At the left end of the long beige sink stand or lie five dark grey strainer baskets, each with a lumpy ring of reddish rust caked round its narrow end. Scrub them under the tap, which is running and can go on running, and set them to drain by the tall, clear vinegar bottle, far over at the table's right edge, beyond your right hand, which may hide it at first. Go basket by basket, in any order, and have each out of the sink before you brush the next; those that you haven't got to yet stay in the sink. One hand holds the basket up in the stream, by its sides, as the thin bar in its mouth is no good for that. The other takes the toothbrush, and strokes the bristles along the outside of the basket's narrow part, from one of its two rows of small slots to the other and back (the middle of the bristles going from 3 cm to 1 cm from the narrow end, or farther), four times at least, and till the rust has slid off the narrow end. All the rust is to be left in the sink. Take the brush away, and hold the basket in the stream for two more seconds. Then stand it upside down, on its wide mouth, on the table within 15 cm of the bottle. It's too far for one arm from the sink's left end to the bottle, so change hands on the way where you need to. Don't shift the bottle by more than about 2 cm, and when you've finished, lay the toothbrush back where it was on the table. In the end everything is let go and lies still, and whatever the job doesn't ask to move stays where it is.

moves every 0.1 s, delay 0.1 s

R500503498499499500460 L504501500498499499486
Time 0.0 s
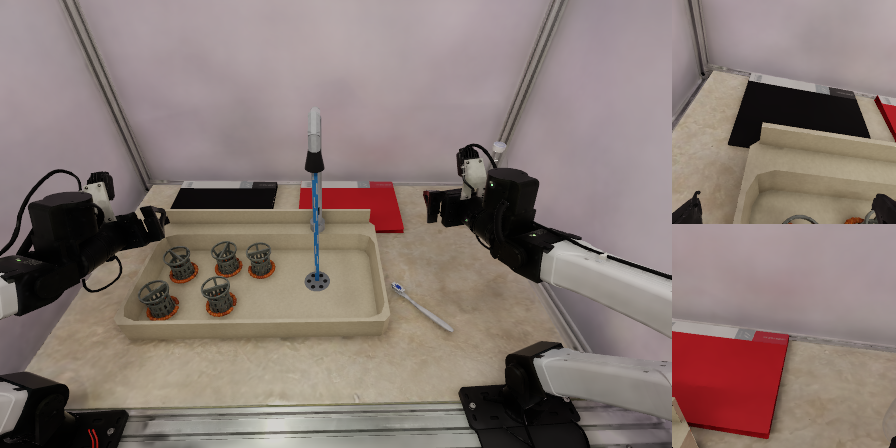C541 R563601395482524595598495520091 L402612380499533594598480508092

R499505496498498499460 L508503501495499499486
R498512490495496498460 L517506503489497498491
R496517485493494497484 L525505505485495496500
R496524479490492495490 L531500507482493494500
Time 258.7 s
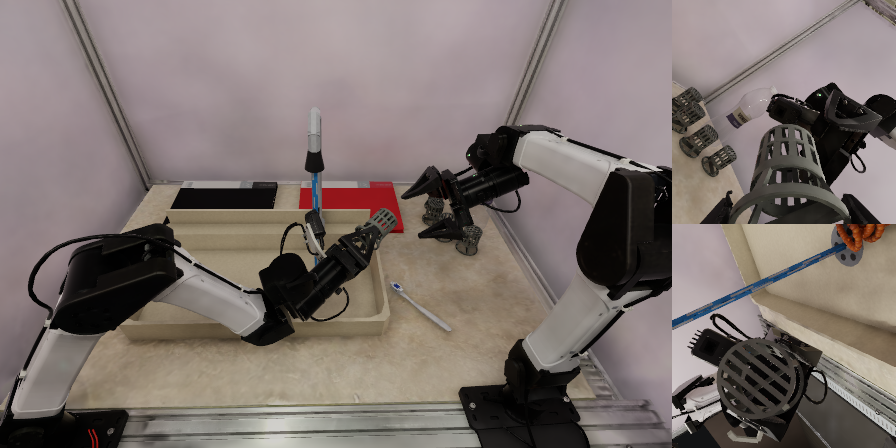C541 R540602372412547490548584474086 L521607366568475569521416450057

L500502500
hold
hold
hold
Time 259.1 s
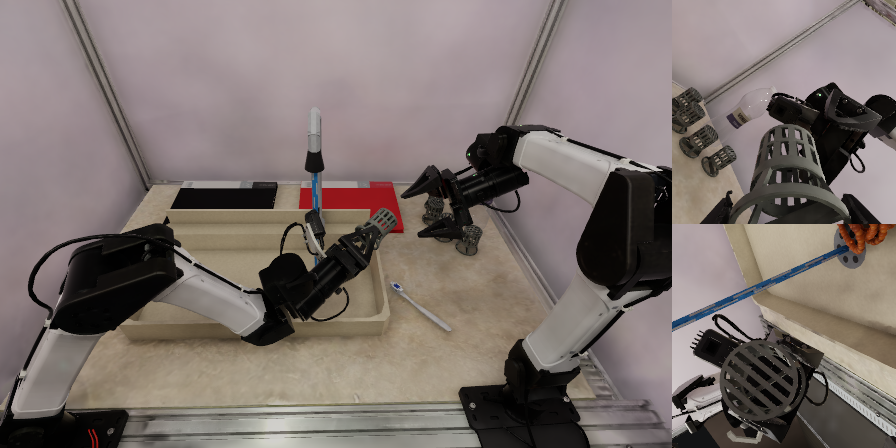C541 R539602372412546490547584475086 L521607366568475569521416450057

hold
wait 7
R490498503
R480495507
R473499508
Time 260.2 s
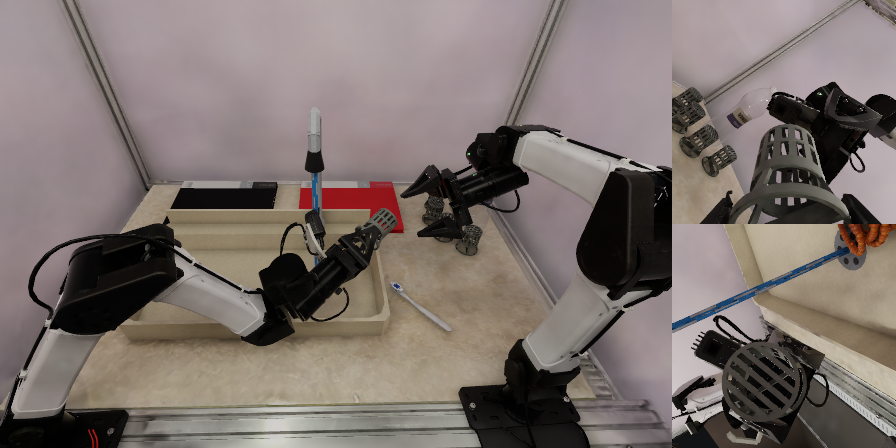C541 R539602372412546490547585475086 L521607366568475569521416450057

R470503507
R480504508
R484508505
R486508503
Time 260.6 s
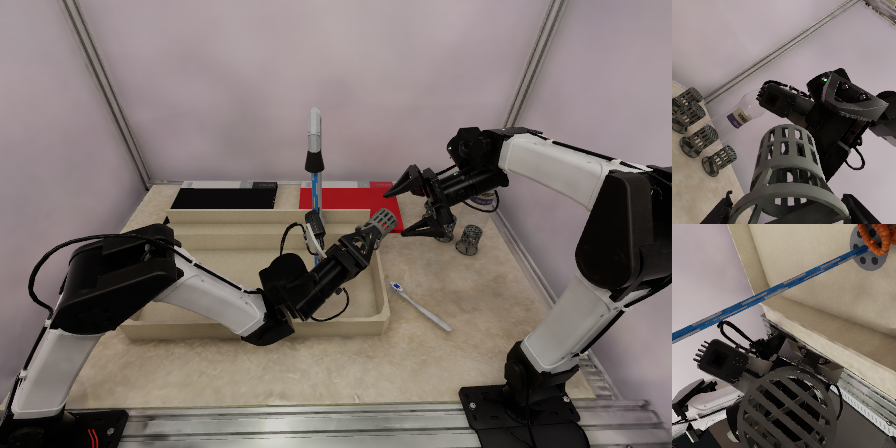C541 R531602373412546489547585475086 L521607366568475569521416450057

R487507501
R487504500
R489503501503501500500
R490503500503501500500
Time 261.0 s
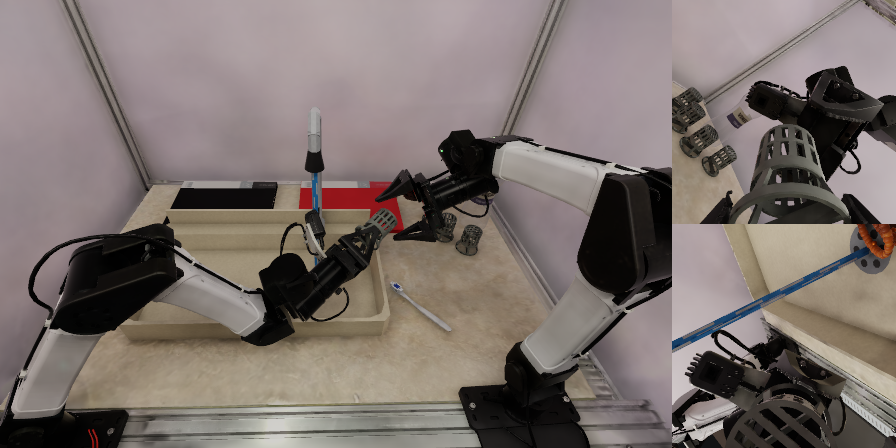C541 R527605373412546489547584474086 L521607366568475569521416450057

R491503500
R492503499
R492503499
R493503498
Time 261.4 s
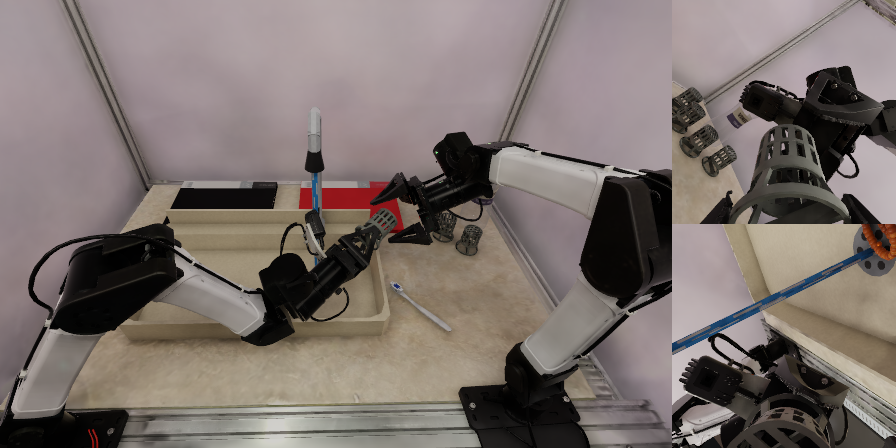C541 R525607372412546489547584474086 L521607366568475569521416450057

R495501499
R497500500
R498499501
R498499500
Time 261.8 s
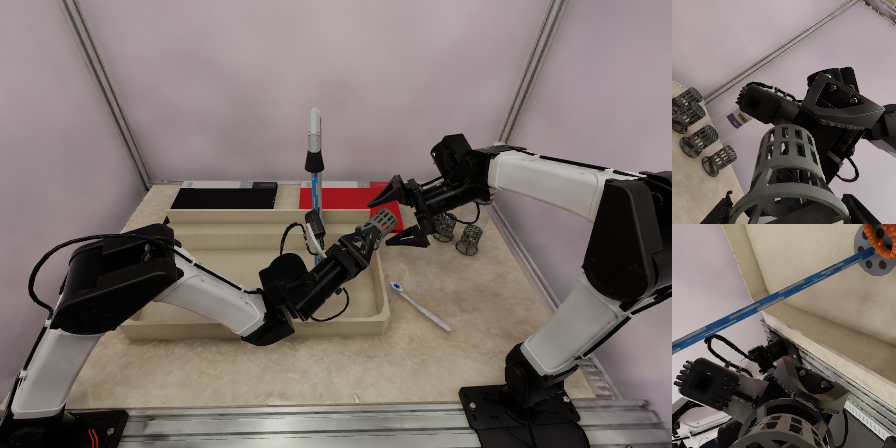C541 R524607372412546489547584474086 L521607366568475569521416450057

R498499500
hold
hold
hold
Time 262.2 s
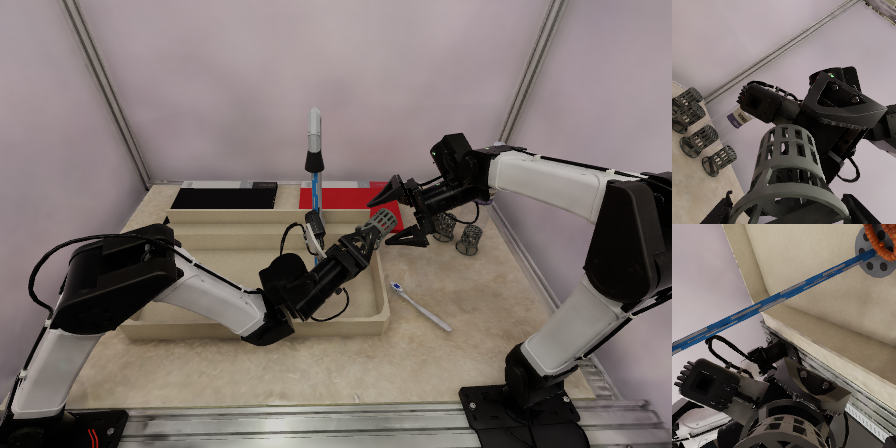C541 R523607372412546490547585475086 L521607366568475569521416450057

hold
hold
R500501500500500500460
R500500500500500500460
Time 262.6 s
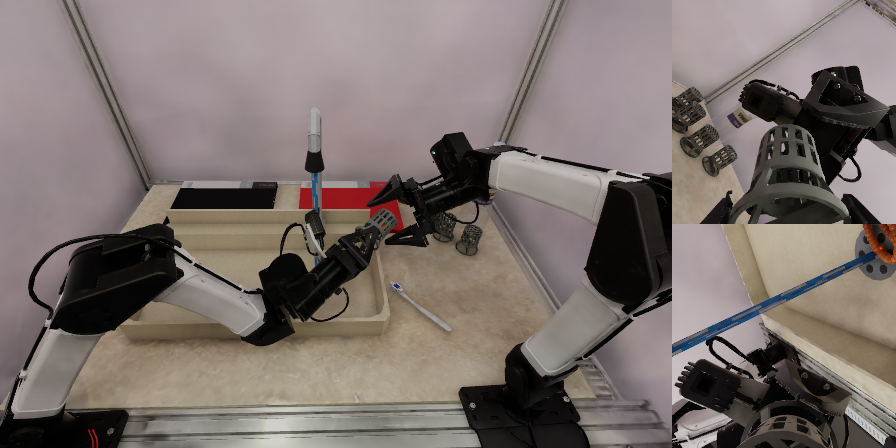C541 R523607372412547491547585476079 L521607366568475569521416450057

R500500500500500500460
R500500500500500500460
R500500500500500500460
R500500500500500500460
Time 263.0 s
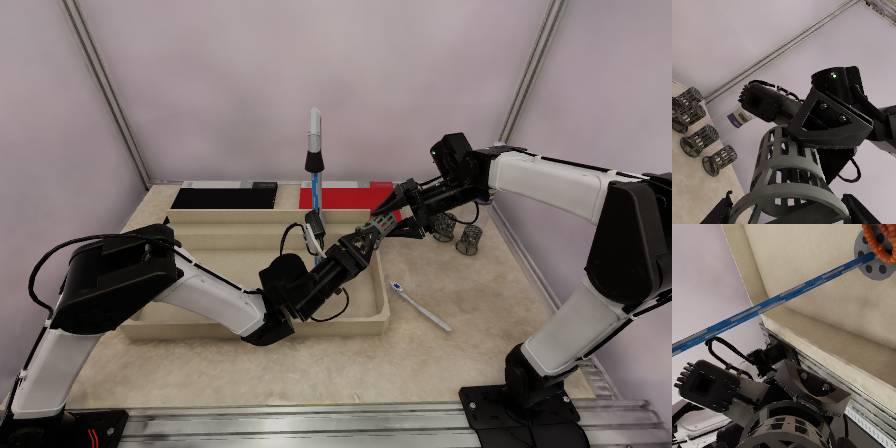C541 R523607372412547491547585475045 L521607366568475569521416450057

R500500500500500500460
hold
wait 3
L500500500500500500521
L500500500500500500521
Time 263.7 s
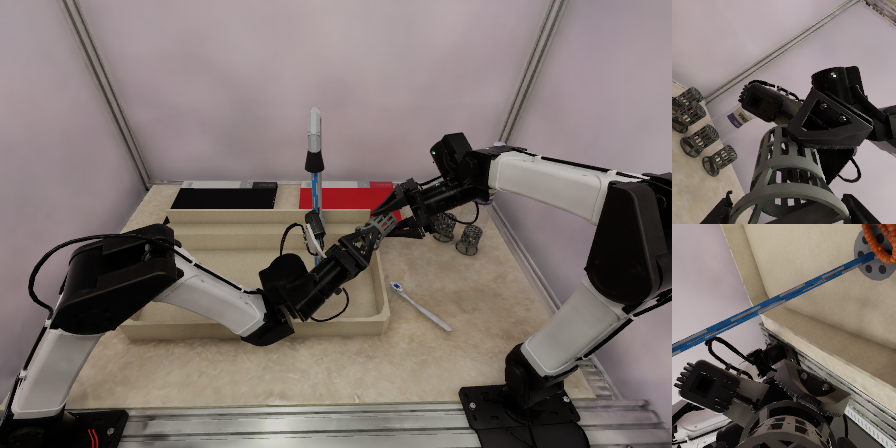C541 R523607372412547491547584475045 L521607366568475569521416450057

L500500500500500500520
hold
hold
hold
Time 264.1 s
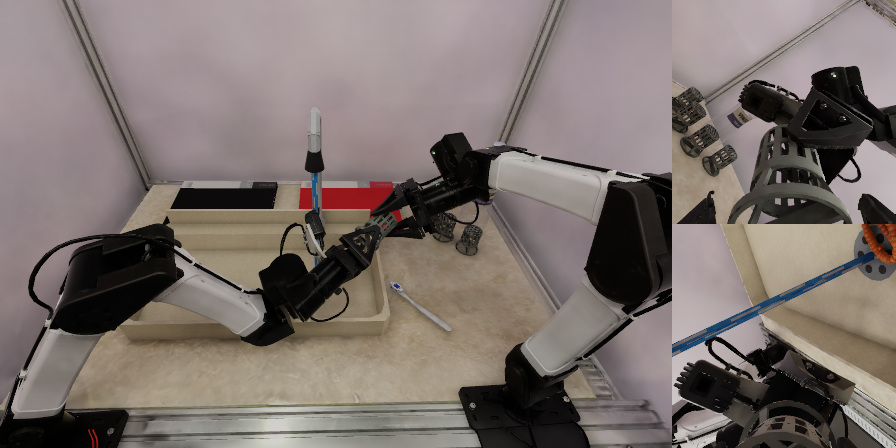C541 R523607372412547491547584475045 L521607366568475569521416450077

hold
L498501498
L496502496
L490502493
L486499490
R507499500501500499490 L479493492501498497500
R513495501 L474489496501496497500
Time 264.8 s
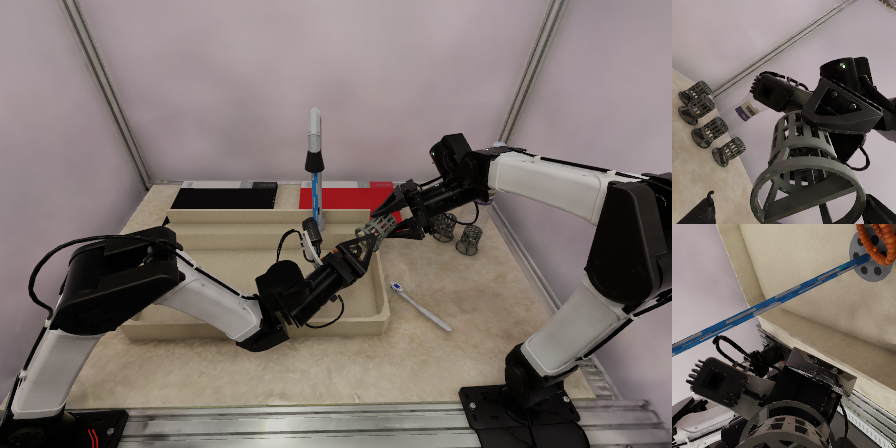C541 R523608372413548491549584475045 L519612364569478569523416450077

R527498502505499497490 L470482505502494496500
R539500502508499494490 L468470512503493493500
R536499502509498494490 L472461513505493490500
R538502501512497491490 L471459519505492490500
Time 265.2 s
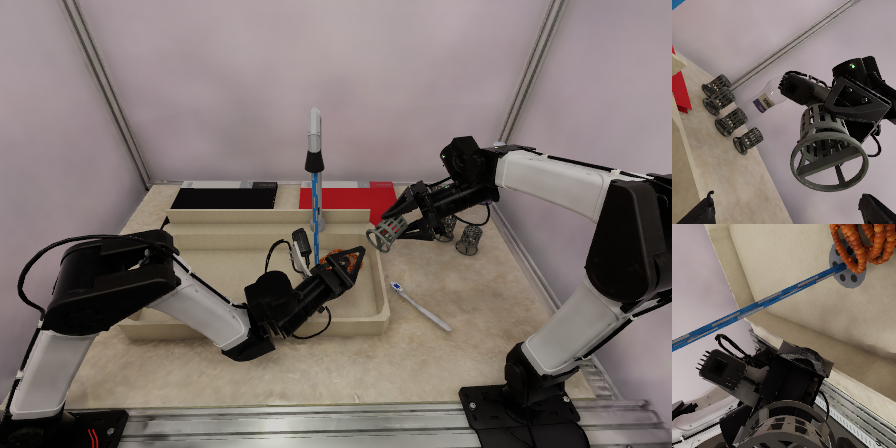C541 R531610373414551494551583477045 L513617362569483571528416453077

R540507500514496489490 L470461524505491490500
R541509500515496488490 L470465524505491492500
R545511503515496486490 L469464525505491492500
R546513502515496485490 L469464524506491492500
